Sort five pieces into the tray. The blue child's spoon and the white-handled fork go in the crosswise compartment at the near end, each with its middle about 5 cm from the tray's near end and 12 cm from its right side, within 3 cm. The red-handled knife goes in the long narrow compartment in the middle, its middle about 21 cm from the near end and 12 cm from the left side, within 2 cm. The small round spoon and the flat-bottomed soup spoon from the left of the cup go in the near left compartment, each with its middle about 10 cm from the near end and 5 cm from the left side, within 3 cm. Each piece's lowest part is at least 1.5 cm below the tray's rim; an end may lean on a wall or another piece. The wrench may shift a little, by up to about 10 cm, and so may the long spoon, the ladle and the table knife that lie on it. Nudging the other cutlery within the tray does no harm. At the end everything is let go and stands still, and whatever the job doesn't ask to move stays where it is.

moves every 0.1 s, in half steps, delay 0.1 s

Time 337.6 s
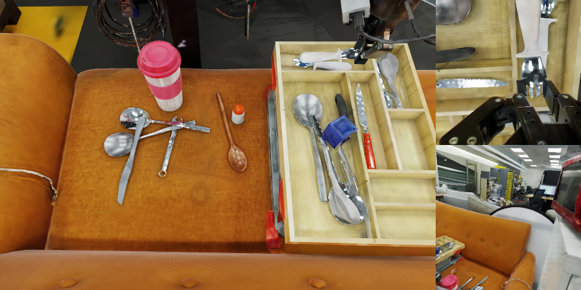C563 R574610362504600507507492599027e522449387

R504480526499484496490
R502480523499488496490
R502480520499492496490
R501480518500494497490
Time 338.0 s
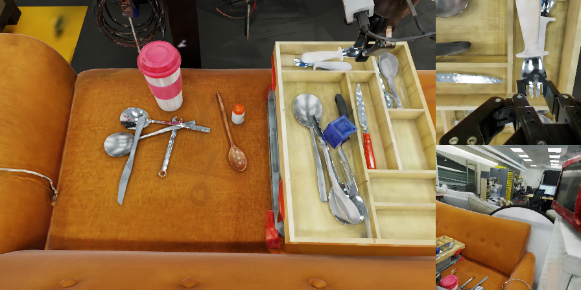C563 R575611363504600507502492600027e522449387

R501480516500494497490
R501480516499494499490
R501480516
R499480514
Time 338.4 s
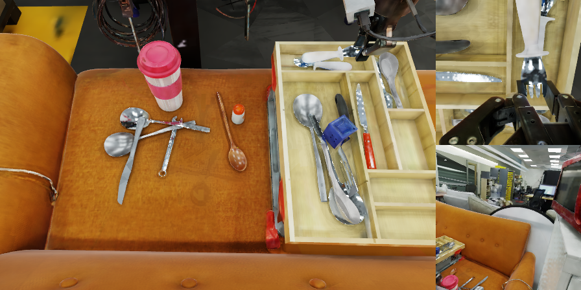C563 R575610364504600507500493600027e522449387

R498482510
R497484506
R499490501
hold
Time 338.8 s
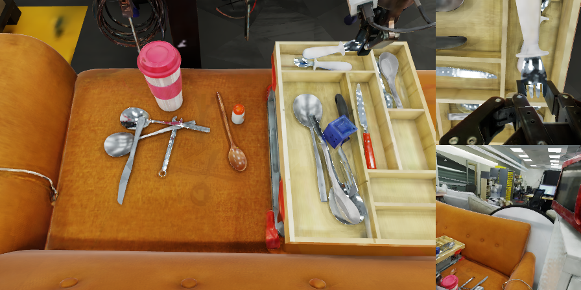C563 R575608365505600507498493600027e522447388

hold
R499506499
R501506499
R501506499
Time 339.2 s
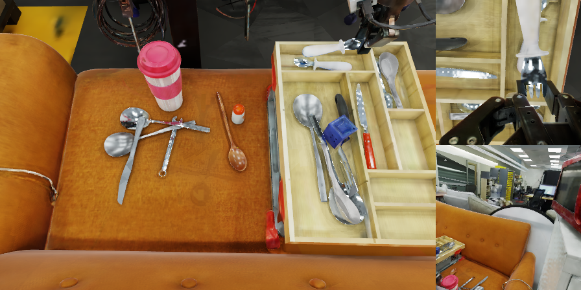C563 R575607365504600507499493600027e521446388

R503506500
R503506500
R503506500
R501506499
R501506499
R501506499
R503504497
R503504497
R504502496
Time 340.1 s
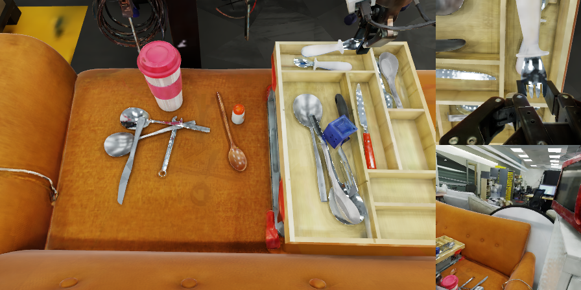C563 R575608366504600507499493600027e522447388

R504502496
R506520500499498496490
R507538505500498494490
R504552507
R505562506
R507554502
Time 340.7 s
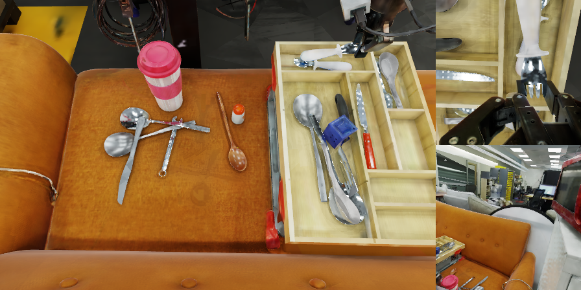C563 R575612367506600507499493600027e522450387

R507546499
R507532496
R506522495
R505512493
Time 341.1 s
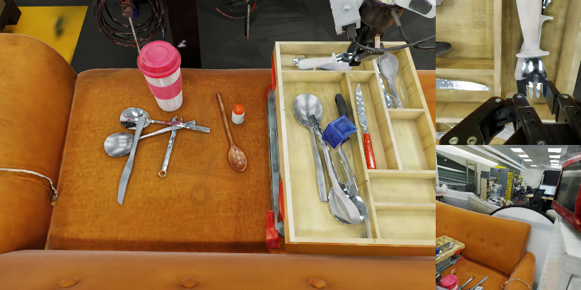C563 R576619367507599508499492600027e524456385

R503506494
R502502496497496500514
R500500497497496500507
R500500497497496500507
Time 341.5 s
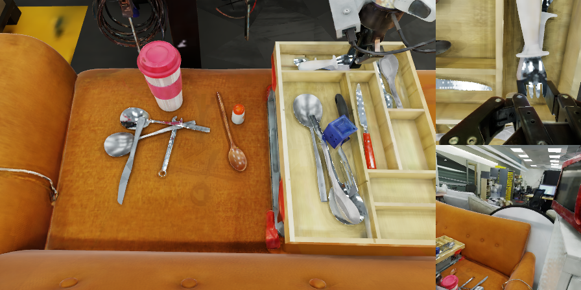C563 R576620367508599508499492600030e524457385

hold
hold
R496502498
R496502498
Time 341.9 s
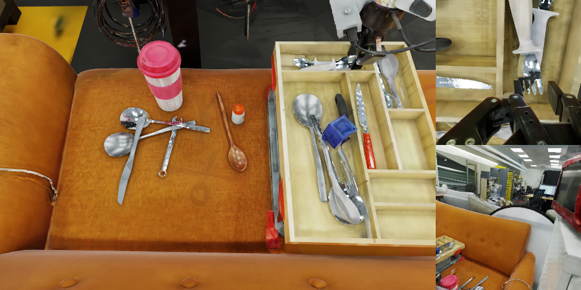C563 R577620367508599507498493600034e524458385

hold
hold
hold
R500480500
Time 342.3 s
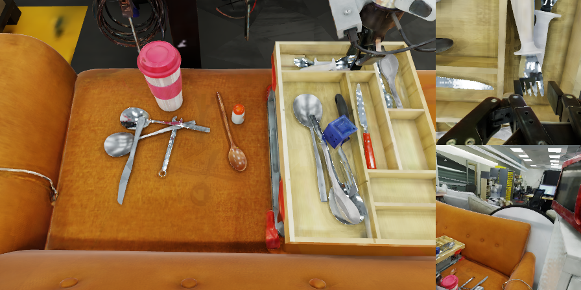C563 R576620366507600507497494600034e525457386

R500462500
R499424501
R497390503
R492356510503500503540
R485336516504500504540
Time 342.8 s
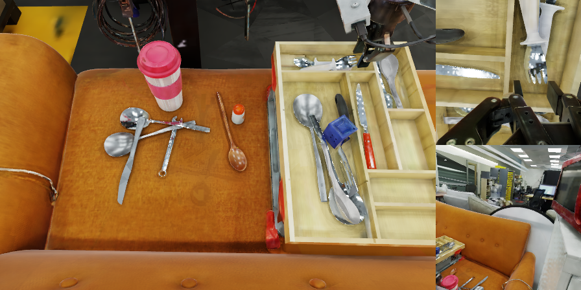C563 R578614364509599505497496600035e523452387

R478324520505502506540
R471322521505502506540
R466330522505504506532
R466338522505504506523
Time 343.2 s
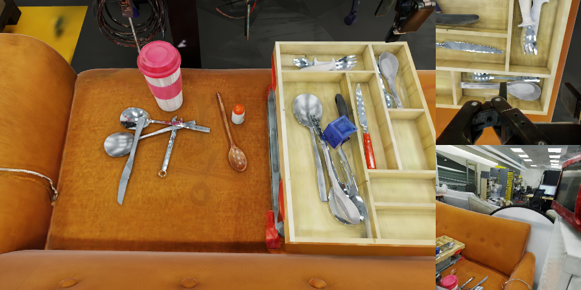C563 R580592364509599504496496600068e516436392

R468364524507502505515
R468388524507502505506
R469426523506500503500
R471456521504500504500
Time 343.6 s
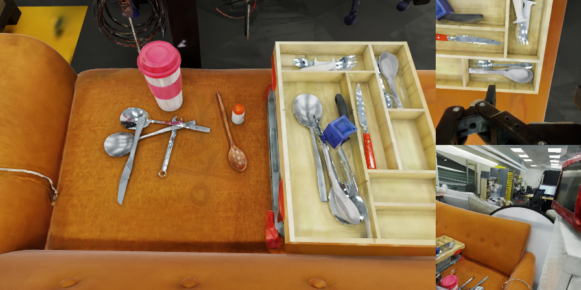C563 R579574364509599505497495600087e508424398

R474478521504500504500
R478486520506502503500
R482488519506502503500
R484486515
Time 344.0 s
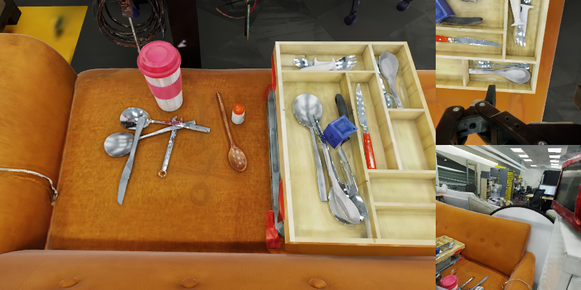C563 R578572365508600505497495600087e506421399

R487484512
R490486507
R494490503
R497494503
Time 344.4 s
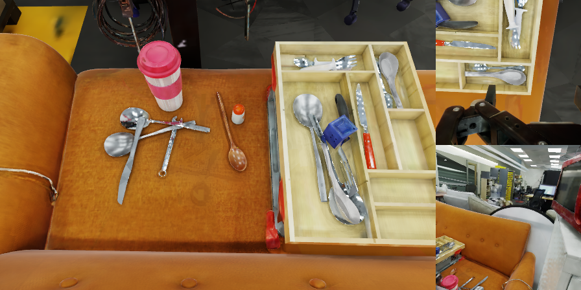C563 R576570366507599507497493600087e505420400

hold
hold
R501504499
R503504497
